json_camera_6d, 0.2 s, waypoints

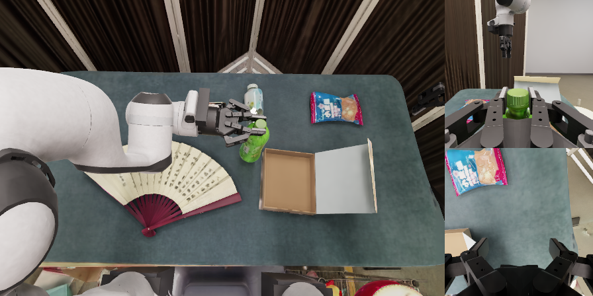R 553 -85 675, -12 42 90, 96 26 0, 85. L 94 -60 665, 100 9 0, -8 92 -40, 28. Camera 846, 1 -37 -93
{"right": {"position": [0.553, -0.085, 0.675], "rotation": [0.236, -0.869, 0.435, 0.964, 0.264, 0.004], "gripper": 0.085}, "left": {"position": [0.094, -0.060, 0.665], "rotation": [0.036, -0.394, -0.918, -0.078, 0.915, -0.395], "gripper": 0.028}}

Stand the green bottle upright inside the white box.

{"right": {"position": [0.553, -0.085, 0.675], "rotation": [0.236, -0.869, 0.435, 0.965, 0.264, 0.004], "gripper": 0.085}, "left": {"position": [0.129, -0.048, 0.642], "rotation": [0.005, -0.373, -0.928, -0.152, 0.917, -0.369], "gripper": 0.000}}
